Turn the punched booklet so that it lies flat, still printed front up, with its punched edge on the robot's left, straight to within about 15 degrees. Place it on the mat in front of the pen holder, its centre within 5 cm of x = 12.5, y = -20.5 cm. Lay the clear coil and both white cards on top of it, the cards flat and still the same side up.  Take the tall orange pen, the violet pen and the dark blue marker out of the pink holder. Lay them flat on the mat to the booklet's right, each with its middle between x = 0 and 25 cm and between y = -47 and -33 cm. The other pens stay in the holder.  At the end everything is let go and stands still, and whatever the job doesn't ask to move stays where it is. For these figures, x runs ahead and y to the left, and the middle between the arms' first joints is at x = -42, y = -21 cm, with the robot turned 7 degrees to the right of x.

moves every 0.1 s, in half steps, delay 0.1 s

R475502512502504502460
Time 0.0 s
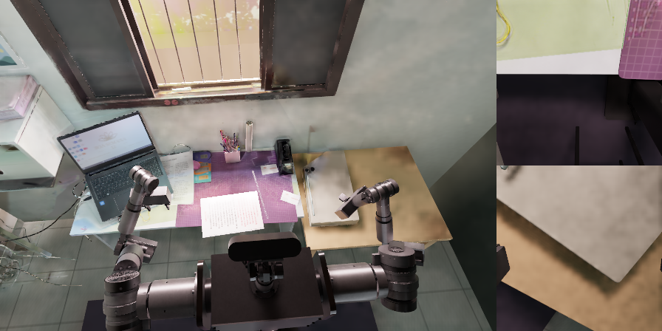C555 R604801399497595532574481565080e638793345 L390801398500600499600500507080e369780347

R452508520502506504460 L498498504
R417510534503508508471 L496498504
R397510542505510510487e439506532 L498498502
R386510546507510511494e437502531
R392510544507510509500
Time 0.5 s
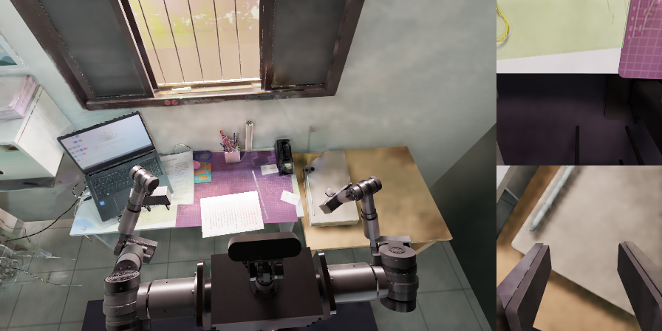C555 R586802408494593537581483556035e627794350 L390801398500600499600500506080e370780347

R388512544505510510500
R386512546505510510500
R386512544505510510500
R384512543505510510500
R389512542505512510500
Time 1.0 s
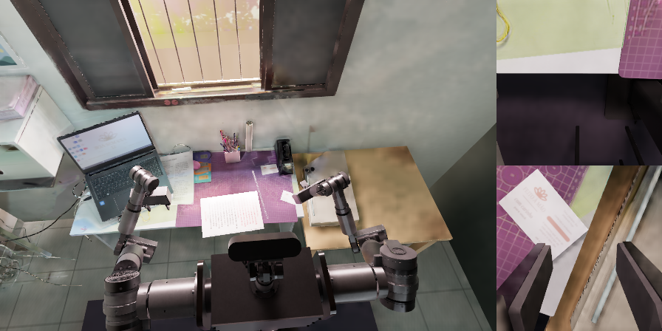C555 R557805421489589545589488545033e607795355 L390801398500600499600500506080e370780347

R387512542505512510500
R387512542505510510500
R387514542505510510500
R389514542505510508500
R387514542505510508500
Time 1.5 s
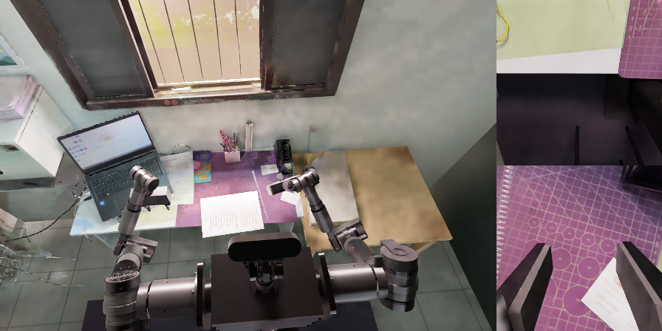C555 R528807435486584552594495532033e587793356 L390801398500600499600500506080e370780347

R391516540505512510500
R397522538505512508500
R432542521502504504500e473486506
R468556504e504500502
R498544506
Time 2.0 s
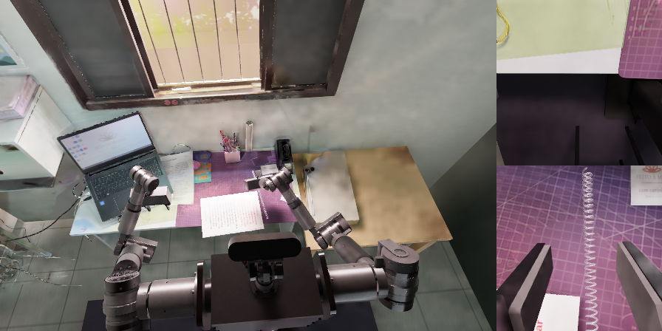C555 R504813444484580558597502525033e573788357 L390801398500600499600500506080e370780347

R502526500
R504512498
R504508498
R504506498
R504506498
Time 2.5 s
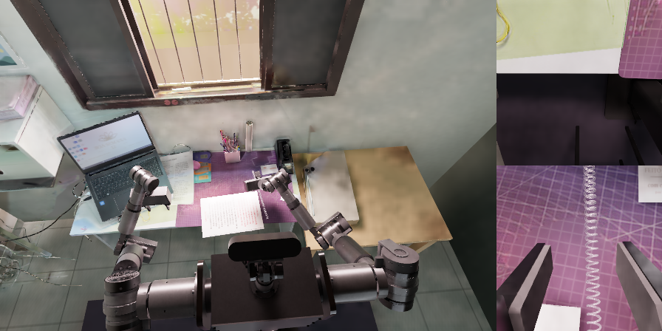C555 R504817445484580558597501525033e573789357 L390801398500600499600500506080e370780347

R504506498
R504506498
R504504500
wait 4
R504520500
R510540501
R510546499
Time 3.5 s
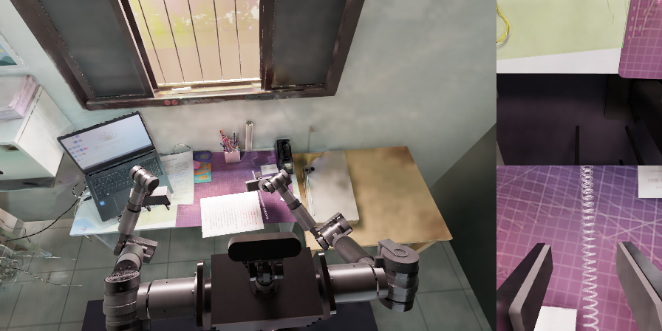C555 R505819445485580558597501525033e574790356 L390801398500600499600500506080e370780347

R506546500
R502530500e516504503
R502518498e515500509
R504504502502500498495
R502502500500500500495
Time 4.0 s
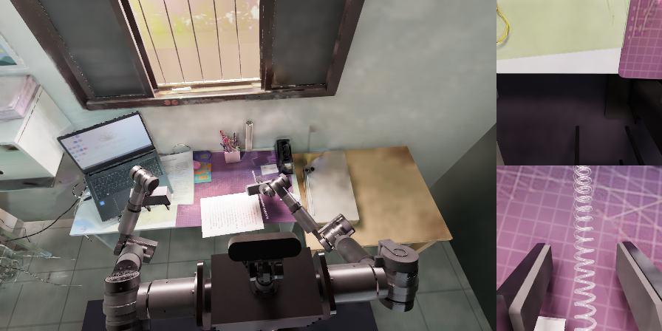C555 R505827445485580557597501525032e577792355 L390801398500600499600500506080e370780347

R500500500500500500494
R500500500500502500494
R500500500500500500494
R500500500500500500494
R500500500500500500494
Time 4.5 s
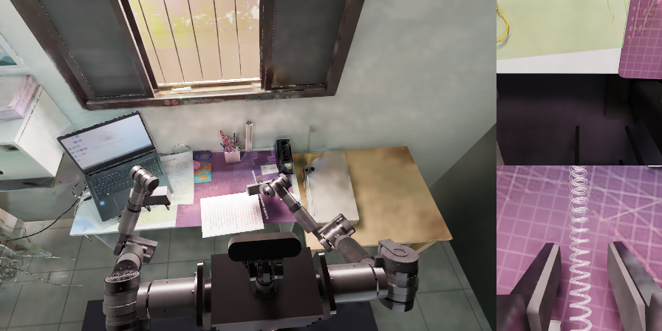C555 R506827445485580558597500524023e578792355 L390801398500600499600500506080e370780347

R498500500500500500494
R500500500500500500494
R500500500500500500494
R500500500500500500494
R500500500500500500494
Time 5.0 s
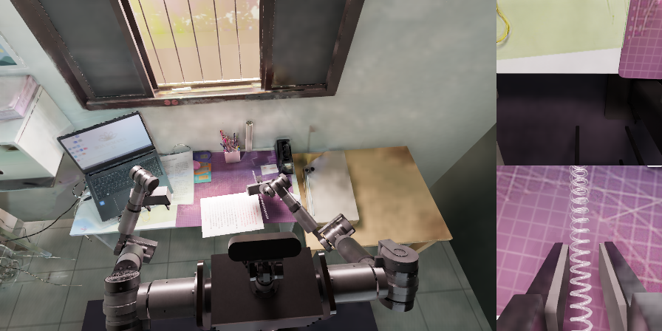C555 R506827445485580558597500524014e578791356 L390801398500600499600500506080e370780347

R500500500500500500495
R500500500500500500495
R500500500500500500495
R500500500500500500495
R500500500500500500507
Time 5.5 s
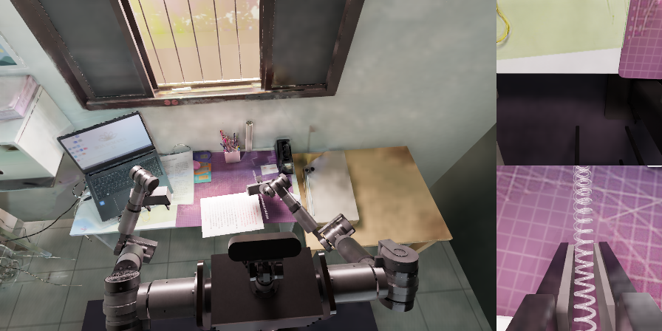C555 R506827445485580558597500524009e578791356 L390801398500600499600500506080e370780347

hold
hold
hold
hold
R498472498500492500500
R496442496500486500500
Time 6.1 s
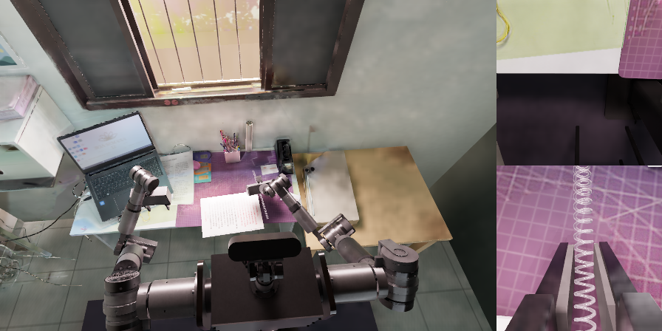C555 R506827444485581557597500526010e578791356 L390801398500600499600500506080e370780347

R476444474500466500500
R451454452502448500500
R441480435502442500500
R433496425500436500500
R430500419500434500500e519498509
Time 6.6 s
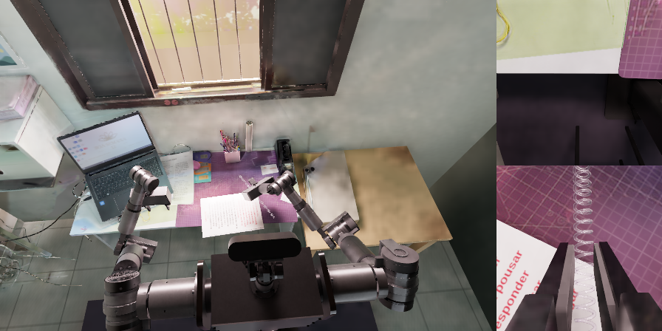C555 R494817432462581546577500563010e582791358 L390801398500600499600500506080e370780347

R430500419500436500500
R430500421500436500500
R430500423500436500500
R426500418500436500500
R426498418500436500500
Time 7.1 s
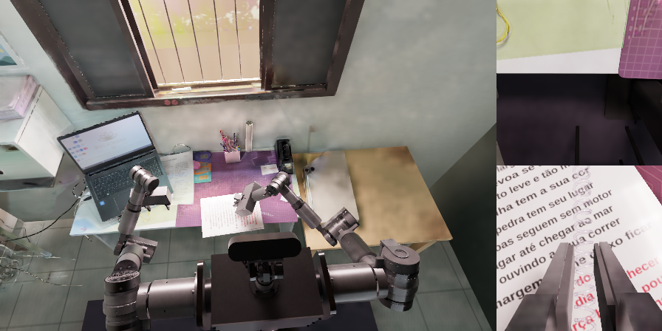C555 R475817409443580515525500597010e581788361 L390801398500600499600500506080e370780347

R435506429500444500500
R444514442500452500500
R468532468500474500500
R487546489
R498534498
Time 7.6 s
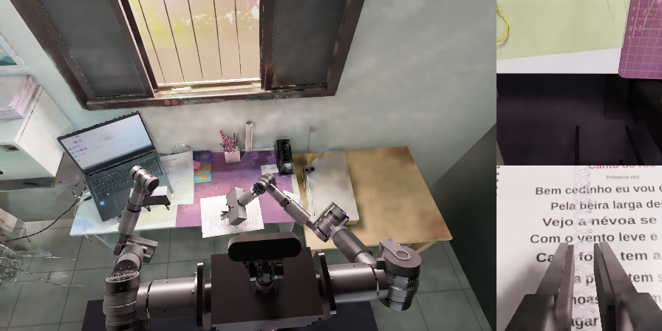C555 R462822395441580492485499599010e572783363 L390801398500600499600500506080e370780347

R500518496
R500506500498500500515
R500502500498500500515
R500500500500500500505
hold
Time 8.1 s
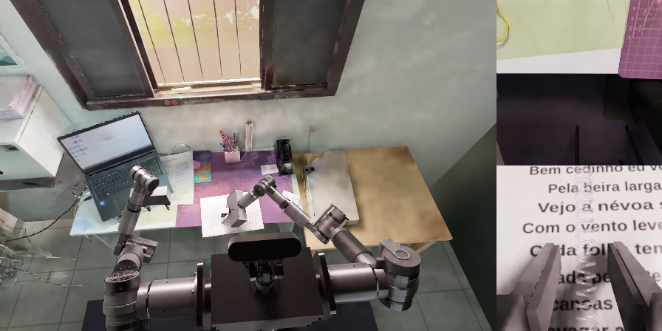C555 R462826395441580491485500599024e573785362 L390801398500600499600500506080e370780347

hold
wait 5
R502468504500506500500 L523506490498500500460
R504438506500512498500 L546512479498502502460
R525442542498536494476 L577518466496504502460e518512501
R546460578497556490476 L595524457494504502460e522512502
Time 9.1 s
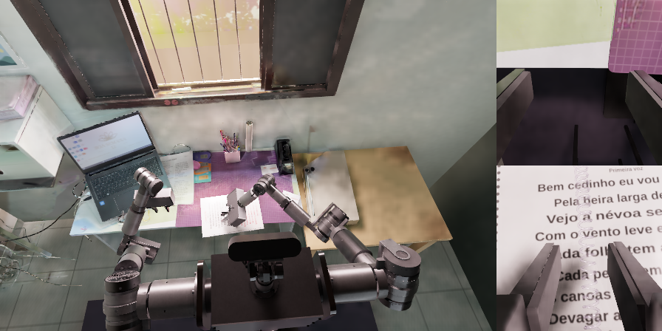C555 R463819396442582496495501600015e573783363 L397802395499600498600501507038e373782347

R561480599497564488494 L598526453494506504469
R566488607495568488500 L602526453496504502489
R568490605495568490500 L606526454496504500500e546514507
R568492605497566488500 L606524452494506502500e537504513
R565498601495566488500 L598524453494506504500
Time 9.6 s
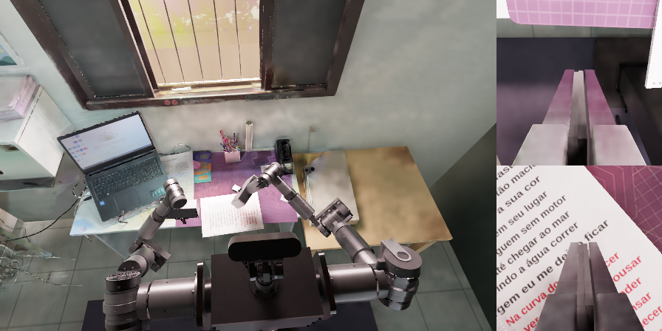C555 R480815423459588523555503584000e574780368 L423809383497600493600503505000e384786348

R557498593495566488500e463464513 L604524454494506502500
R534522557496536494500e476488498 L598530455494504502500e547504510
R510546527498506500500 L593534457494504502500e535500511
R509542509 L552544476
R506520502 L527552488
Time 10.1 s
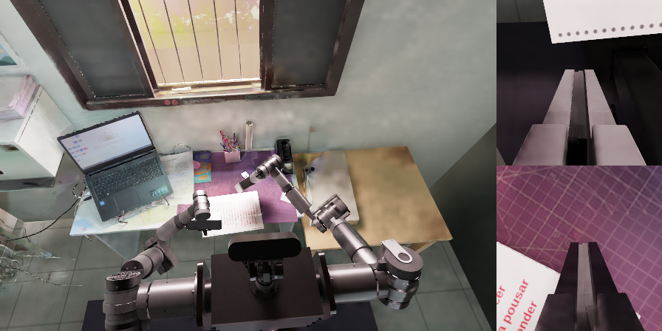C555 R490820440474591533581502559000e570775370 L446816373495599489600506502000e396788350

R502508500 L507538492
L500518494
L500506498
hold
hold
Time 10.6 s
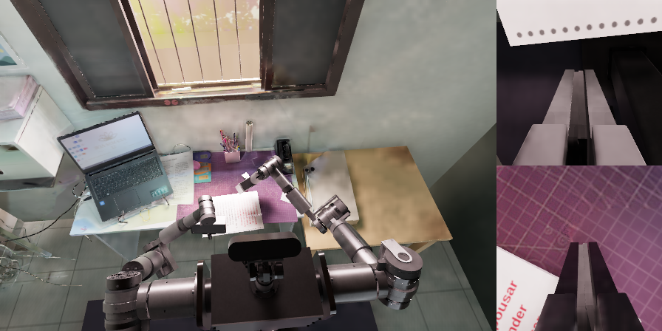C555 R491822440474591532581502559000e571776369 L449822371494599488600506501000e396790348

hold
R500508496 L500508500
R501514490 L500514498
R501522492 L498522498
R500526498 L498526498
R500520498 L498520498
R500514498 L498514498
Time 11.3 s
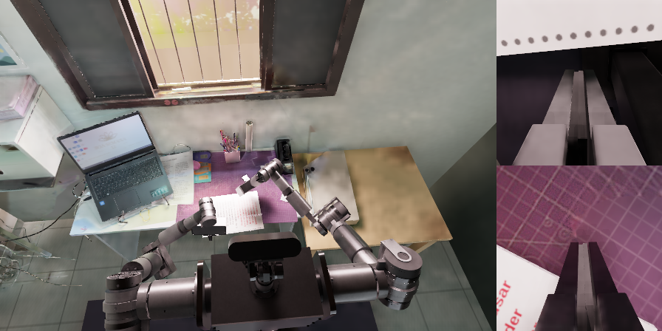C555 R491826439474591532581502559000e572778368 L449827371495599489600506501000e394791346

R506506494 L487506507
R513504489 L477500512e491506489
R519502485 L466498524502500498500e481504491
R526504480 L464500529502500496500
R530504480 L465500536504498496500
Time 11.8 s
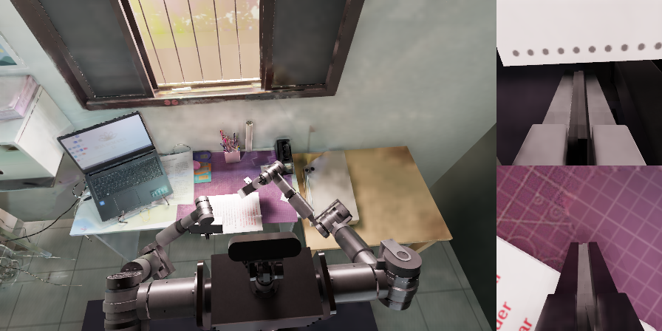C555 R494827437474591533580502559000e574781366 L444828374495599489600505500000e392792345

R529504482 L471500536506498496500
R523502488 L480502529506500498500
R517502491 L486502521504500498500
R508500497 L493500510
L496500502e504504496
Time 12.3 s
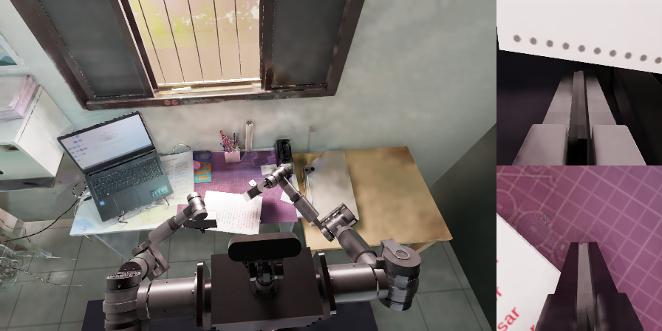C555 R499828433474591533580501559000e579785364 L439828381498600493600502501000e385790345

hold
hold
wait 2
L500498504
L498498504
hold
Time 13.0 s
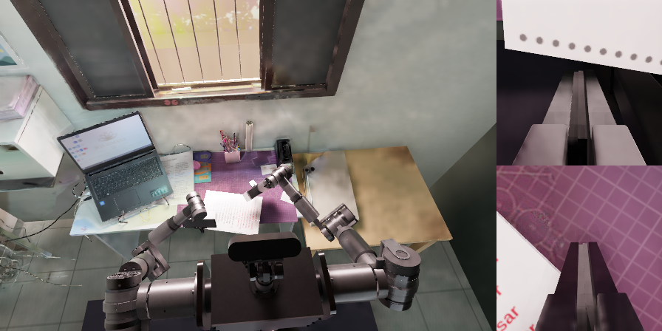C555 R499828433474591533580501559000e580785364 L438828382498600493600502501000e385790344

hold
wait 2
R504500496 L495500510502500500500
R511498491 L491498517
R511500491 L491498519504500498500
R511500493 L490498521506498498500
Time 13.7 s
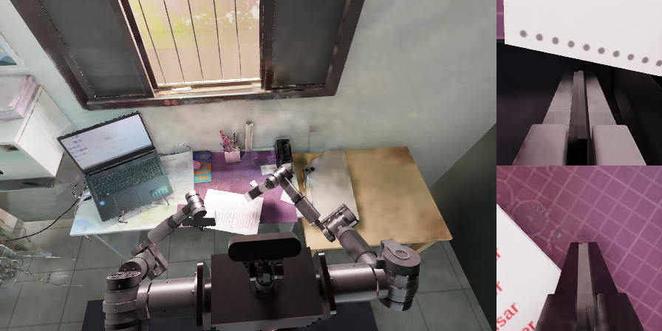C555 R501828432475591533581501559000e581786364 L438828384499600495600501501000e385789345

R511500493 L491500519506498498500
R511502493 L493500519
R513502491 L490500521504500498500
R515500489 L490500527e504500502
R519500487 L489500533e507494509
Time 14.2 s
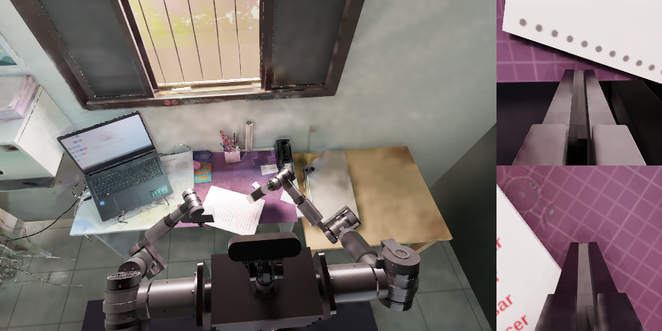C555 R504828430475591533580501559000e584788363 L435828390500600499600500501000e382788346

R521502486 L495500540
R521502486 L495498544
R519502485 L497496544
R517502485 L499496544
R517500483 L499498546
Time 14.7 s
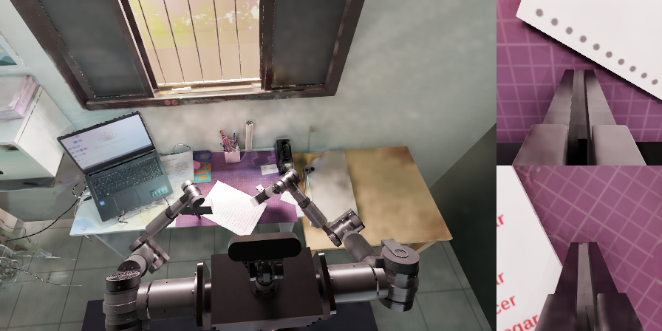C555 R508828426475591533580501559000e588791360 L433828400500600499600500501000e383785350

R517500483 L501498546
R515502483 L503498546
R513502483 L505496546
R513500483 L505496546
R511500487 L505498536
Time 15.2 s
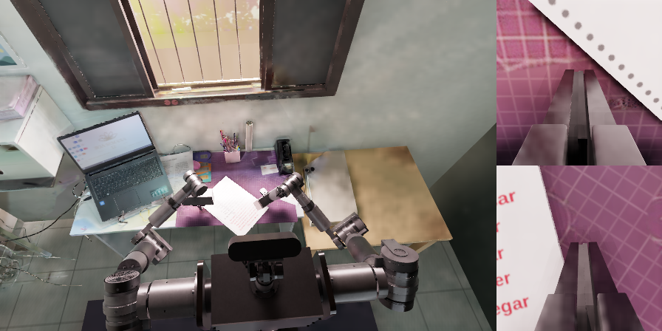C555 R512828421475591533580501559000e592793358 L434828412500600499600500501000e386780356

R507502490 L504498526
R502502494 L503498514
L502498504
hold
hold
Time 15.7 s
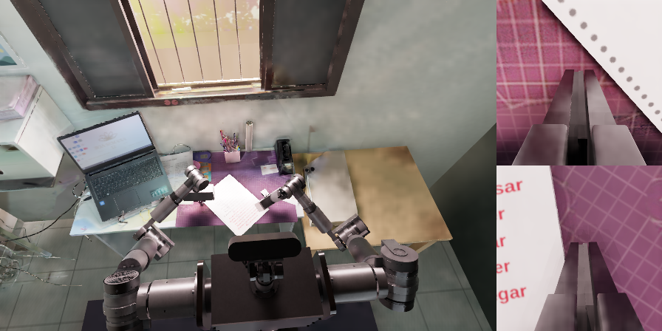C555 R514828420475591533580501559000e593794357 L434828417500600499600500502000e388777359

R500500496 L501502508
R501498490 L503504516
R503500484 L506500529
R505500480 L509498539
R506500478 L513496543
R508500479 L517498541
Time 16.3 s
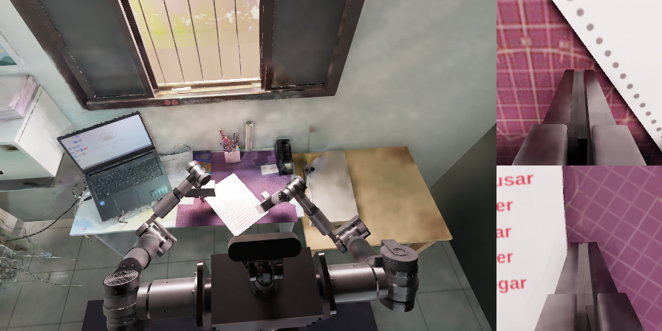C555 R514828416474591532581502559000e594795355 L436828424500600499600500502000e391773362

R508502479 L519498540
R506502478 L519496540
R504500476 L521496542
R502500476 L523496540
R498500476 L525496540
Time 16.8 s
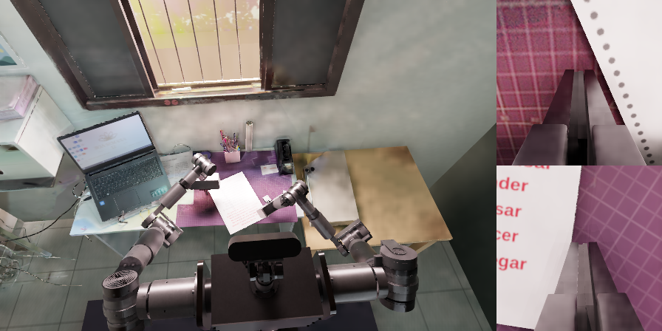C555 R516827411474591533581502559000e595797352 L440829434500600499600500502000e399766369

R496502476 L525496540
R488500473 L525496542
R482500471 L521496542
R478500474 L518496533
R478500478 L512496527
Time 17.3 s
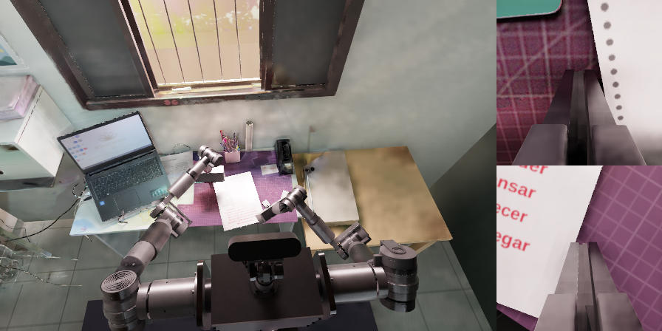C555 R514827404475591533581501559000e595799350 L445829445500600499600500502000e409757374

R487500487 L507496513
R494500496 L504496502
hold
hold
R506470500500498498500 L494476500
R514438505498494496500 L486450497
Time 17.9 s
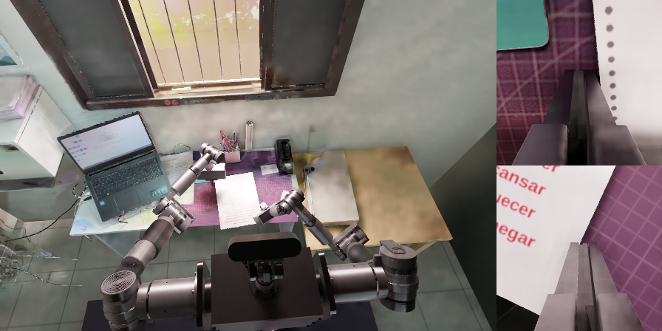C555 R512827402475591532581501559000e593798351 L447827447500600499600500501000e411753376

R544436533491478487540 L469434492
R574452562486464479540 L455430485
R596464583482460475540 L453440484
R600474588482458473538 L459452487
R600480586482458471525 L475476492
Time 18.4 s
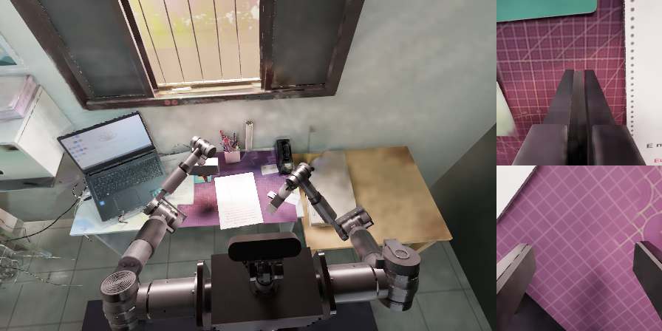C555 R528816412484598513559499581061e596786367 L439811443500600499600500501000e403752376

R600484584480456468505e503420566 L490494499
R568514559487476481500e498466526
R530544530
R514538507
R508518501
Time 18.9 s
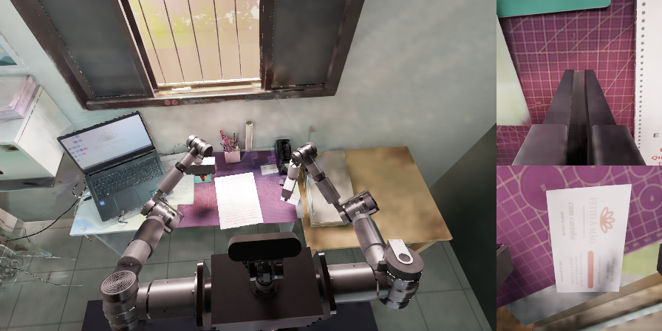C555 R545819427499600501538500593077e599774378 L437809443500600499600500501000e400752376

R502506500
Re493510491
Re492508493
R494500498
hold
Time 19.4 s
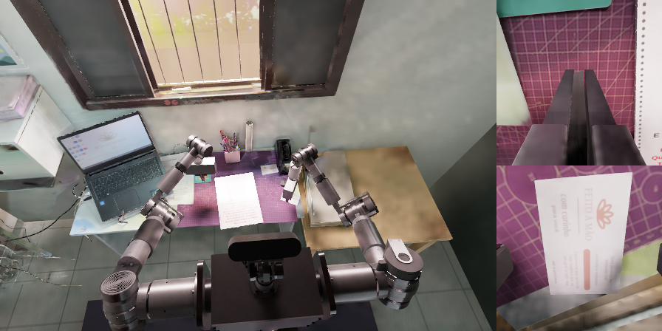C555 R546821427500600501538499592077e599776376 L437809443500600499600500501000e400752376

hold
hold
hold
R502516502
R504530502500502500500
R504534498
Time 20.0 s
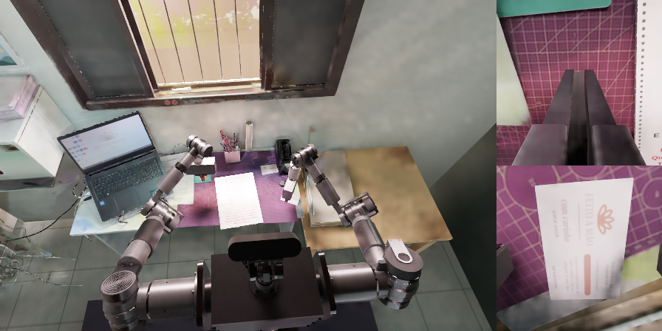C555 R546823427499600501538499592077e598777376 L437809443500600499600500501000e400752376

R502534498
R502524498e491518483
R502514498e489516485
R496508496
R498504498
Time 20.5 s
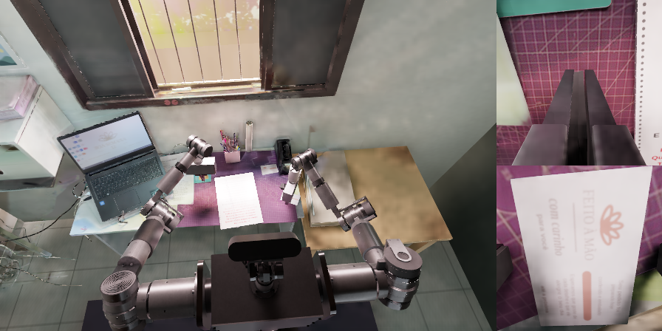C555 R547829427500600501539499592077e598780373 L437809443500600499600500501000e400752376

R500502500500500500495
R500502500500500500495
R500502500500500500494
R500500500500500500494
R500500500500500500494
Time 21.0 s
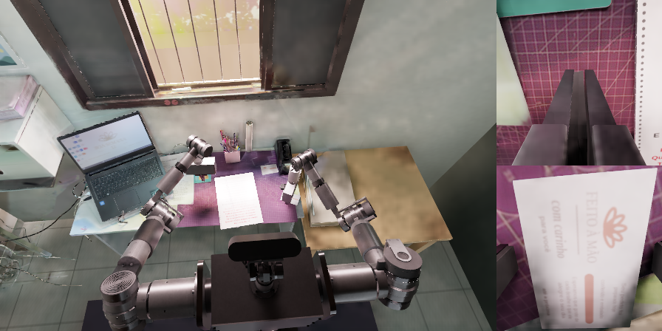C555 R546829427500600501538500592070e597780373 L437809443500600499600500501000e400752376

R500500500500500500494
R500500500500500500494
R500500500500500500494
R500500500500500500494
R500500500500500500494
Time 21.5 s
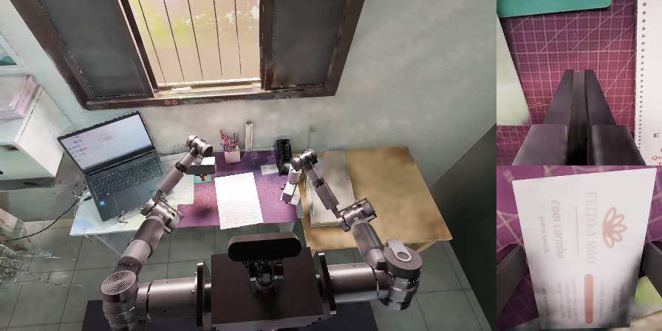C555 R546829427500600501539500592061e597780373 L437809443500600499600500501000e400752376

R500500500500500500494
R500500500500500500494
R500500500500500500494
R500500500500500500495
R500500500500500500507
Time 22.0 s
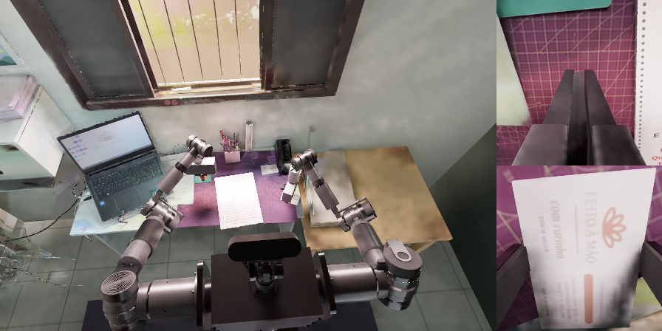C555 R546829427500600501539500592057e597780373 L437809443500600499600500501000e400752376

hold
hold
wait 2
R498472500500498500500
R496446500500496500500
R460448497502484502500
